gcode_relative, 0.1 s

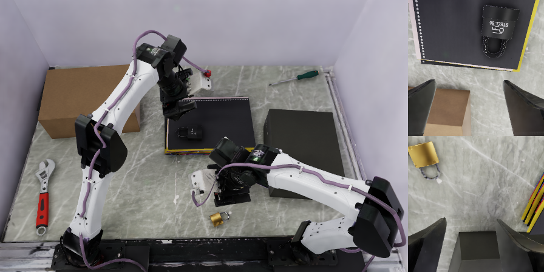R 164 -103 119, 14 28 -95, 96 18 20, 62. L 418 60 173, 13 -37 -92, -99 -9 -10, 83. Camera -186 5 971, 52 -3 -85, -2 -100 2

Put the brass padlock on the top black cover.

T1 G91 G1 X-8.8 Y7.0 Z-7.2 A-1.1 B1.4 C0.6 S67.2
T2 G91 G1 X0.4 Y10.4 Z8.4 A-0.8 B-1.2 C1.2 S84.3
